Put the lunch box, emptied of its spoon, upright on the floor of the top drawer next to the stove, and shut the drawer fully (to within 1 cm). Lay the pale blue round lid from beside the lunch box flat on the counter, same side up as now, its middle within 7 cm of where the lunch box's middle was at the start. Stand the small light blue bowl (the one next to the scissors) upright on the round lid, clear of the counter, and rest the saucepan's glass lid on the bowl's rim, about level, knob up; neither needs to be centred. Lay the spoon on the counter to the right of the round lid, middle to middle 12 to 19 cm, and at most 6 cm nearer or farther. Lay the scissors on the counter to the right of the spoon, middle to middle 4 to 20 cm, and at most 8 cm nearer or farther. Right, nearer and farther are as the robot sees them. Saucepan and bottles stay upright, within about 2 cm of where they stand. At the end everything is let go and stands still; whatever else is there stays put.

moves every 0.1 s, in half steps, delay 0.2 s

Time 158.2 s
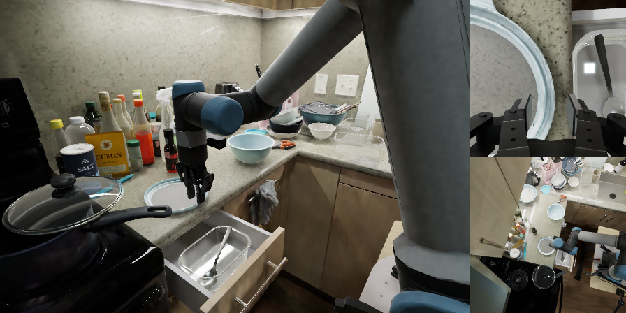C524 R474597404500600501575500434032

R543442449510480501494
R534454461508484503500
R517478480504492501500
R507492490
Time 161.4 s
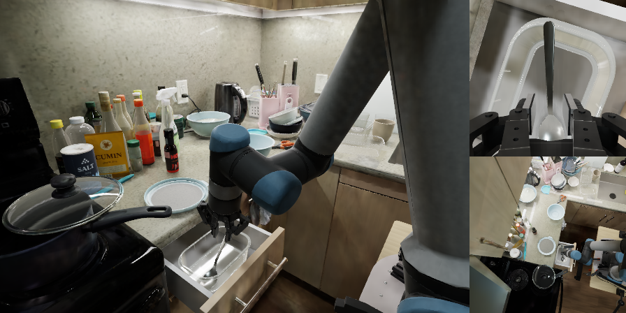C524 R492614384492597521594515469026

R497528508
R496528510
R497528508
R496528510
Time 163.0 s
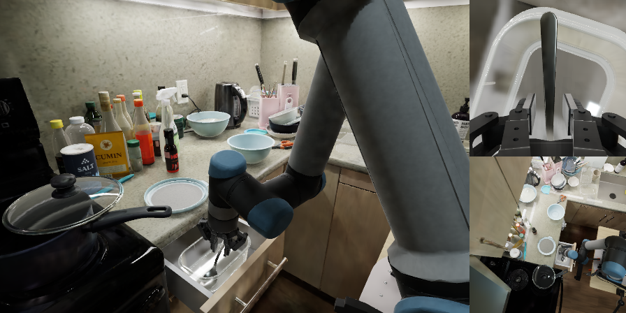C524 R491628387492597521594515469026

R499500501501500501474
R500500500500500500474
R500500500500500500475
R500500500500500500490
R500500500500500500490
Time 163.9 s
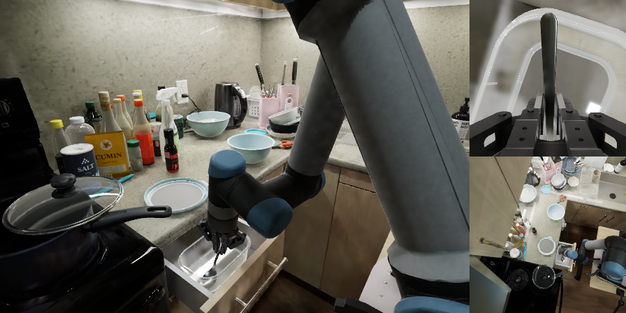C524 R490628387491597522594515469010

hold
R501488499
R503478500
R504458499
R504446499
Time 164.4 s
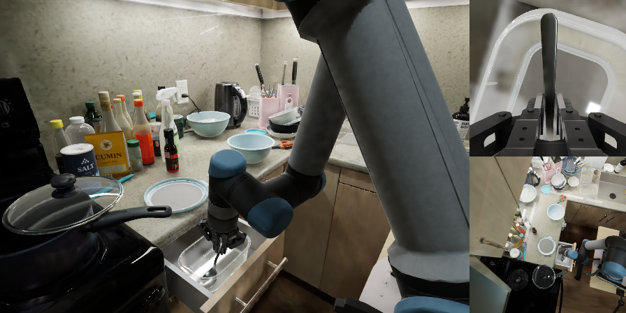C524 R491627387491597522594515469010

R503436497
R503436497
R511434500500506503490
R521430504500512503490
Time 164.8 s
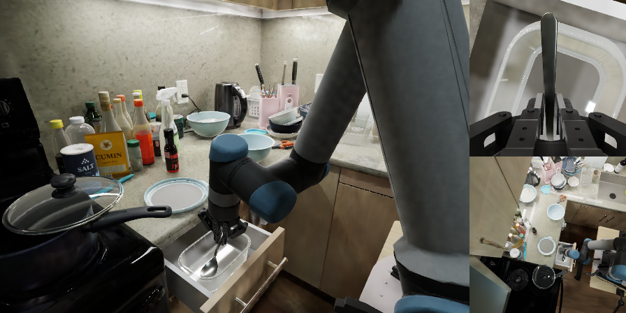C524 R491618387492597522594515469010

R542422511499526507490
R555416516499534507490
R566412519497540508490
R565412520497540508490
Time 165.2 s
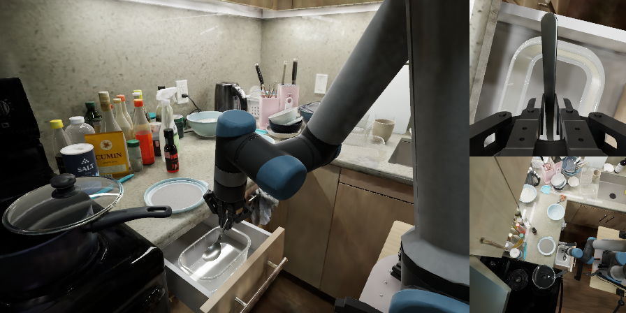C524 R496605388491597522590517459010

R554428517499532507490
R541444513499526507490
R523472506500512503490
R510488501500506503490
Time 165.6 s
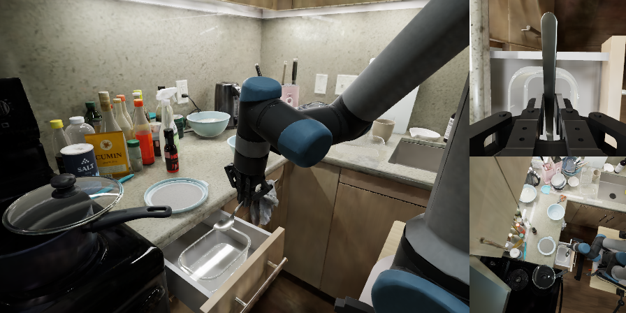C524 R507591391492597522577520440010

hold
hold
hold
hold
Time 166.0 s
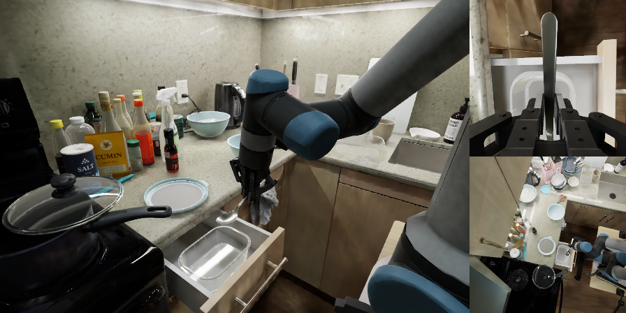C524 R509588392491597522574521437010

R499498504500502500490
R494498511499508501490
R490498524500516503490
R483500537499526504490
R477500548499534507490
R471500556496542510490
R469502565496548510490
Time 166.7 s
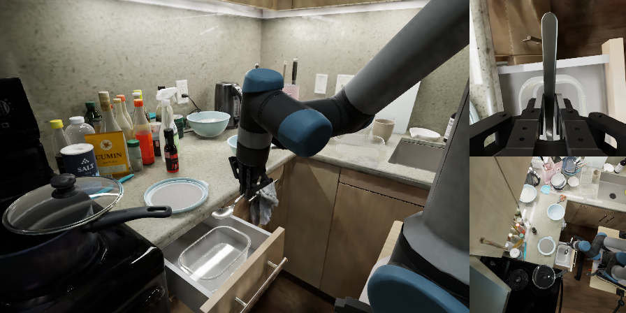C524 R507588396492597523566522429010

R466504573496554510490
R463508579497558511490
R463510582497560514490
R463514585497560514490
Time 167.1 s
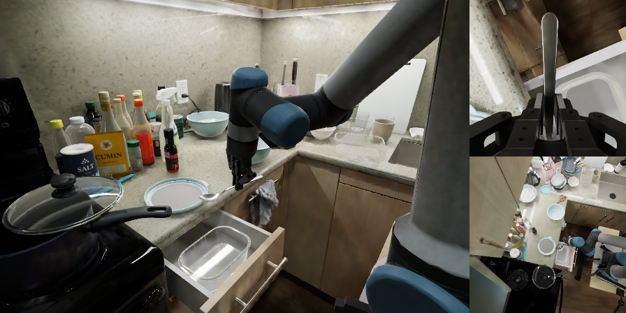C524 R501589408493597523540524411010

R464518586496562513490
R463522585496562513490
R466524582496562513490
R469526579497558514490
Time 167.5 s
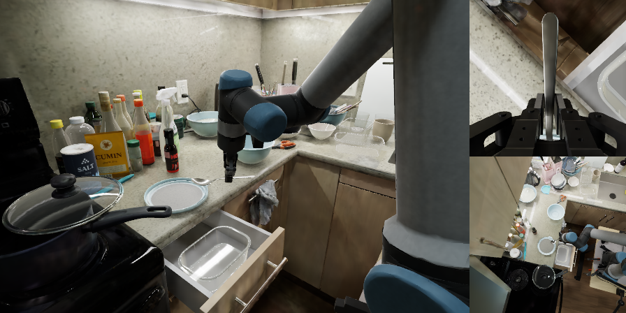C524 R495591423493597524501524403010

R473528575496556513490
R474528568497552511490
R476528561496548510490
R479524552499540510490
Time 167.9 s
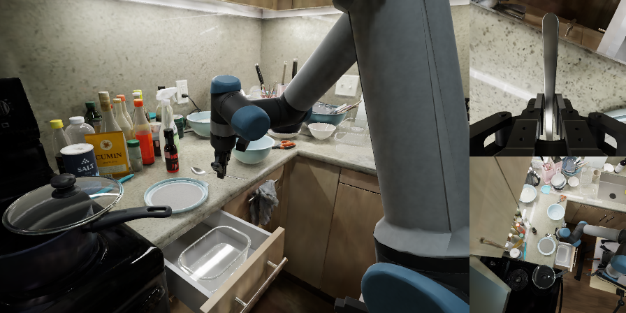C524 R489596437494597524464520409010

R484522544499532507490
R489516531500524506490
R493512521500516503490
R496506510499506501490
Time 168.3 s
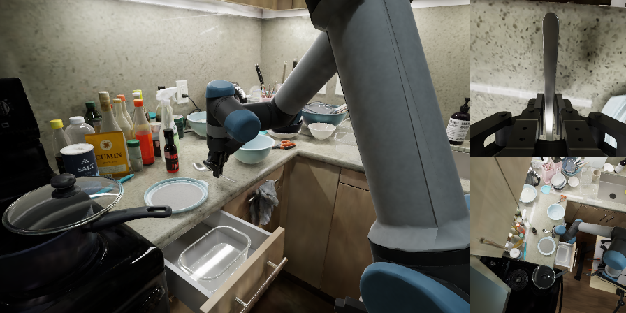C524 R486600445494597524442516420010

R499502504
hold
hold
hold
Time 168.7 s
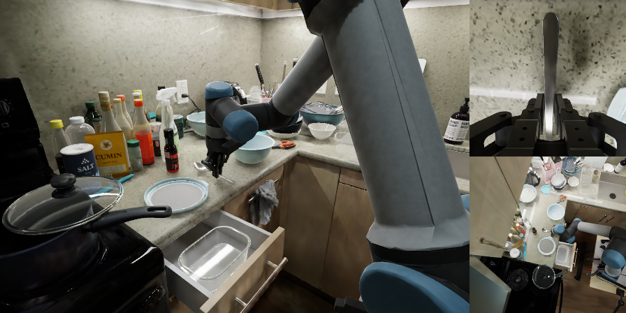C524 R485601447495597523438515423010

R500500503500500500516
R500500500500500500516
R500502500500500500516
R500502500500500500507
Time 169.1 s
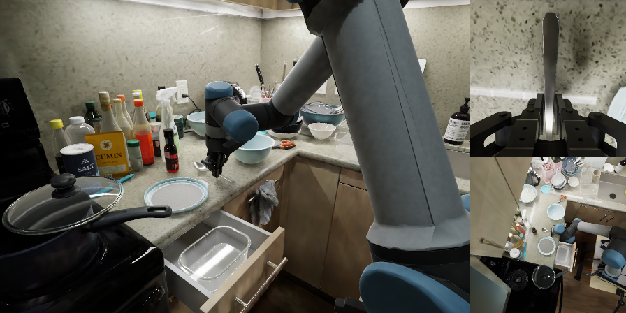C524 R485601447494597524438515423014

hold
hold
hold
hold
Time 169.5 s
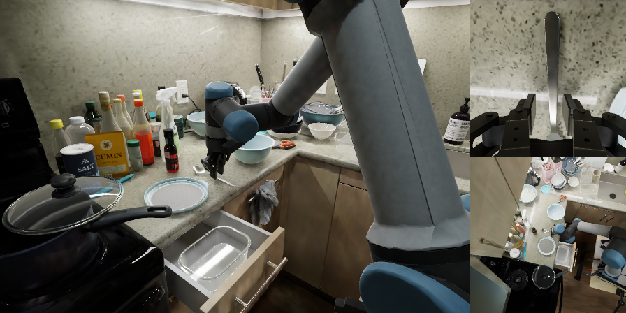C524 R485601447494597524438515423026

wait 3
R500488500
R501476501
R515448518494500503505
R530430538489500503505
R548410562483500506512
R555408572480500506508
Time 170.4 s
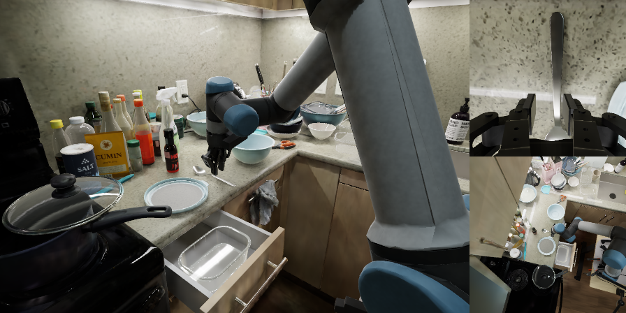C524 R487596449494598521438513422028

R549420567482500507511
R538438552484500504500
R520466526493500501500
R510484510
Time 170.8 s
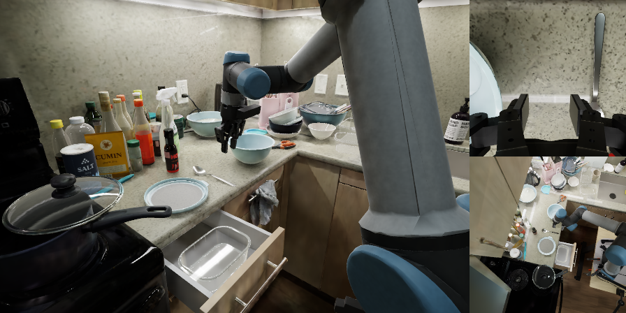C524 R495582461491599510438502422040

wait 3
R501498507
R511498528496500501500
R524496561490500501500
R539496591484498501500
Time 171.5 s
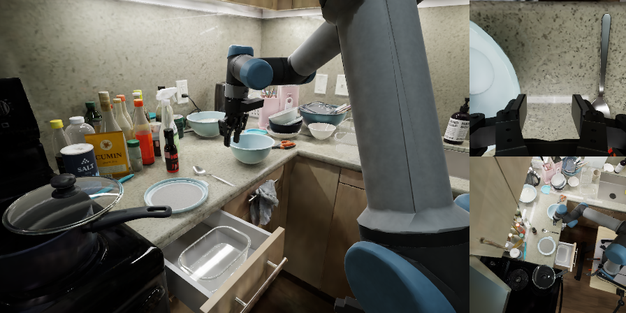C524 R497578464490599507438500422042

R553496611482498501500
R567496619479498504500
R582498619477500506500
R590498613477500506500
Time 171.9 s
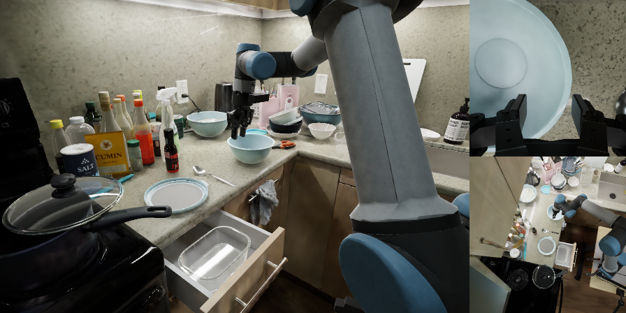C524 R505577480489599498439492421042

R594500601479500507500
R592500584482502507500
R582502565483502508500
R563504547487502507500
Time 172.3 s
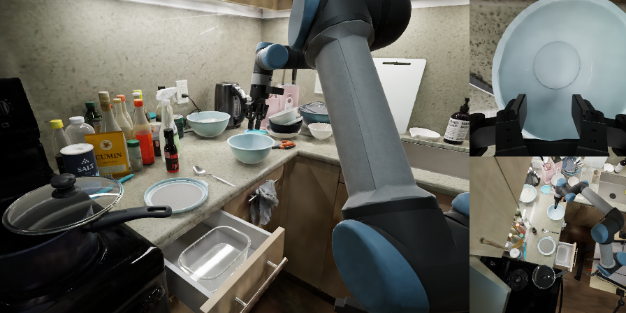C524 R521576500486598484439479423042

R541504527491500506500
R520506511
R506504503
R500506500
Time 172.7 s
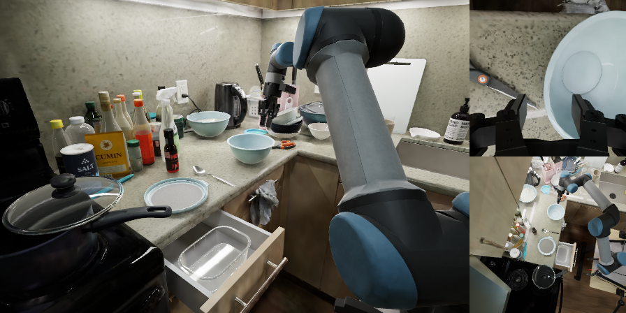C524 R531576507482596478440471426042

R499504501
R499504501
hold
hold
hold
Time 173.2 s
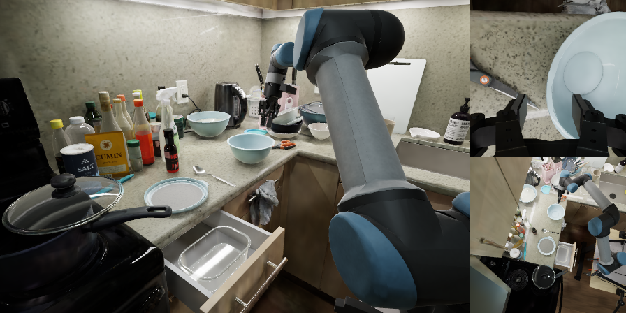C524 R532576508481596477440471426042

R499510499
R497518497
R493526496
R490528496
R489532494
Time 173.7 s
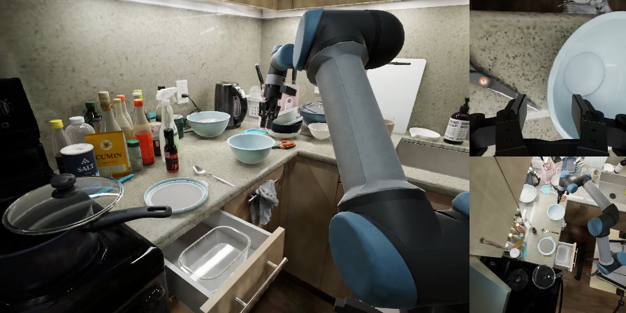C524 R532578507481596477440471426042

R490532493
R493530493
R493526493
R494522494
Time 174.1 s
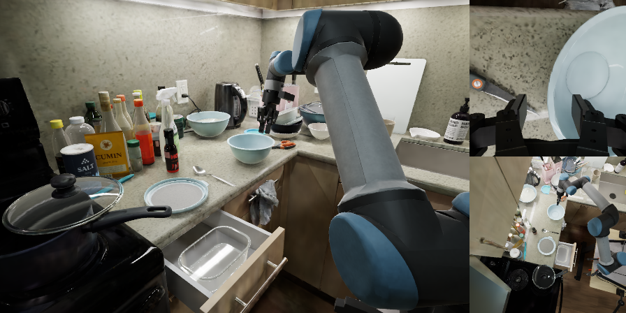C524 R530583507481596477440471426042

R493522493
R494516494
R496514496
R497508497
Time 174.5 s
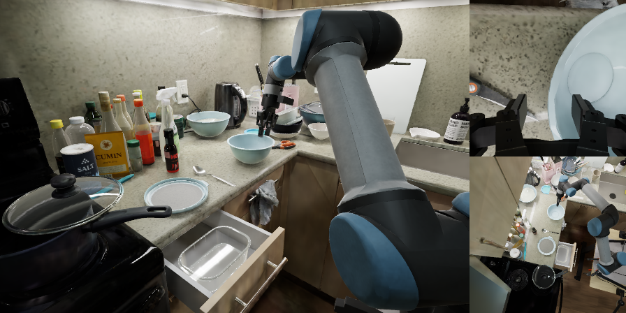C524 R530587506481596477440471426042

R497508497
R497504497
hold
hold
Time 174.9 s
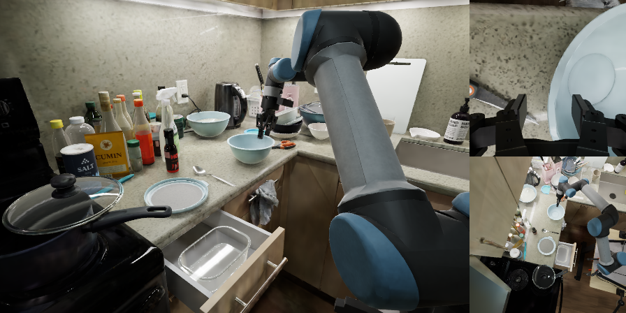C524 R529589505481596477440471426042

hold
R499500499500500500460
R500500500500500500460
R500500500500500500460
R500498500500500500475
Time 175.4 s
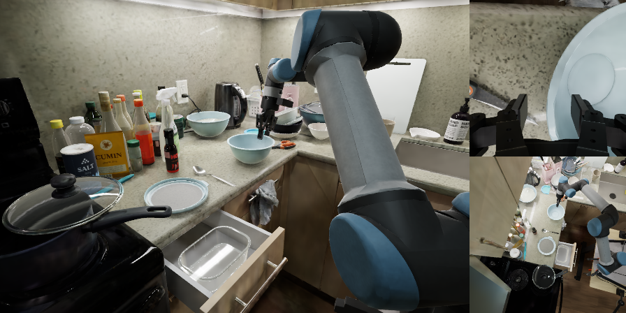C524 R529589505481596477440470426033

R500498500500500500490
R500500500500500500493
R500500500500500500493
R500498500500500500493
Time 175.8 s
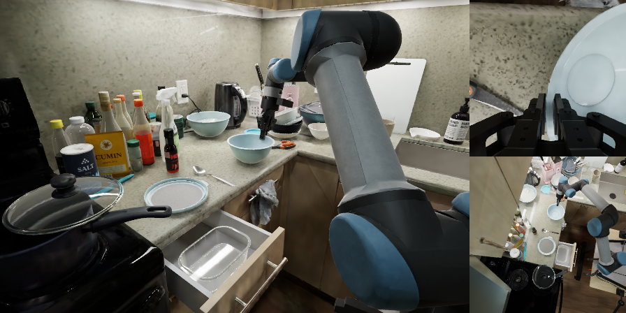C524 R529589505481596477440470426007

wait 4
R496486496
R492472491
R470444467
R454426447
R451426442
R461442452
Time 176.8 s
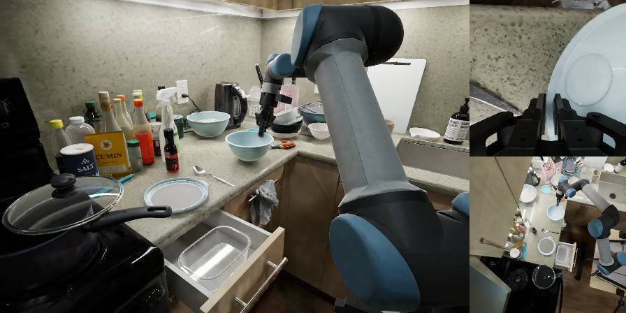C524 R526583502481595477440470426007

R479470473
R492486489
hold
hold
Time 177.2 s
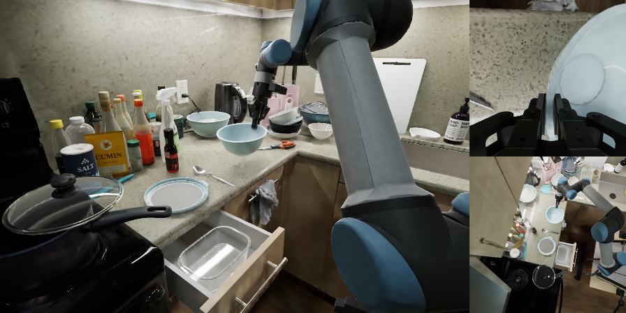C524 R520574494481596477440470426007

hold
hold
hold
R483500489
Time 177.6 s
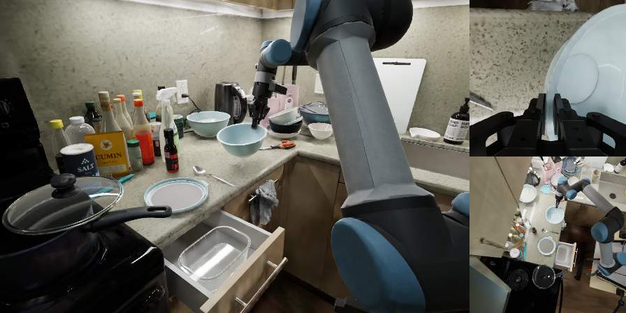C524 R520574494481596477440470426007

R438506454
R377512405
R334520352501500499493
R315524311
R325526290
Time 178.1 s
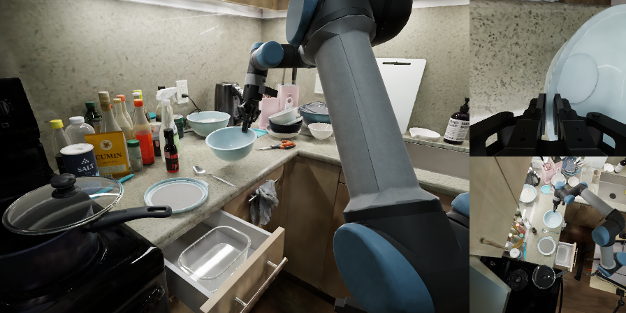C524 R506576483481596477440470426007

R352524292
R392520320
R435514378
R472506443
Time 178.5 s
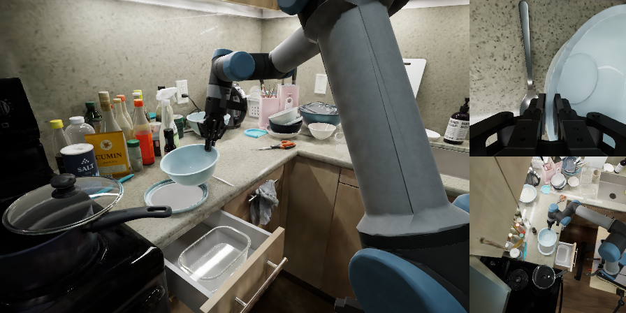C524 R476580447482596477440471426007

R493500487
hold
hold
hold
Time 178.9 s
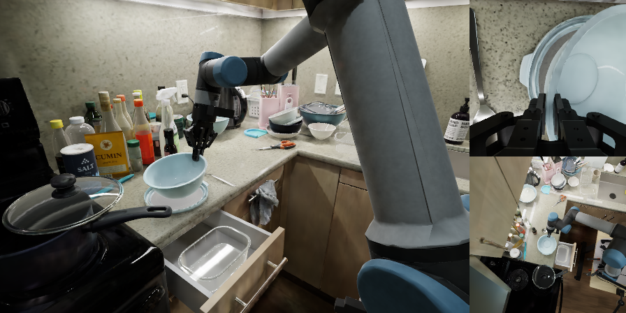C524 R471581436482596477440471426007

R499506501496500504493
R500514503491500508493
R503520503487500510493
R504522504487500510493
R504520504490500507493
R504516504491500506493
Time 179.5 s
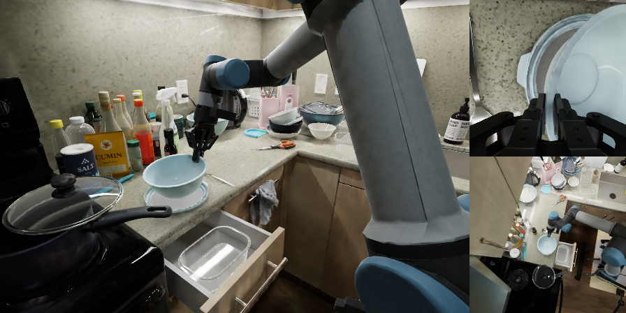C524 R471583436478594473441465427007

R503512503
R503510503
R500508503
R501506501
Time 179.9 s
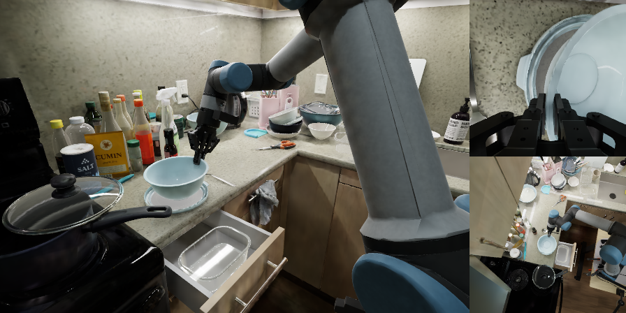C524 R471585436475591468442459429007

R501506501500500500527
R501506501500500500527
R500504503500500500527
R501504501500500500516
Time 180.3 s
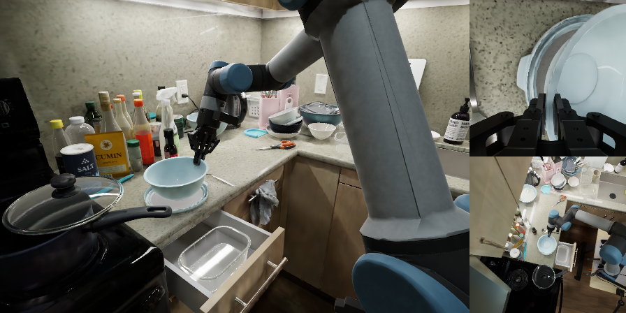C524 R471586436475591468442459429013

hold
hold
hold
hold
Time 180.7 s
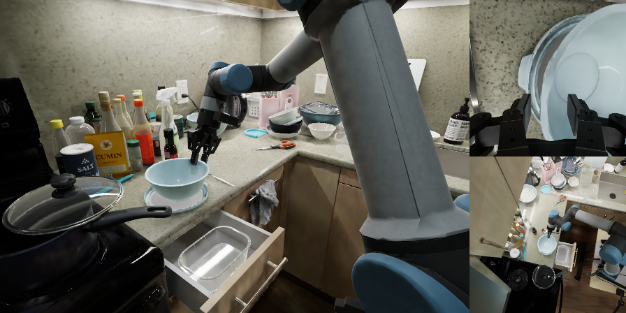C524 R471586437474591469443459429034

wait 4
R503490503
R506480506
R506458506501498499500
R503444503504498499500
R483426474513492493522
R465418448518488490522
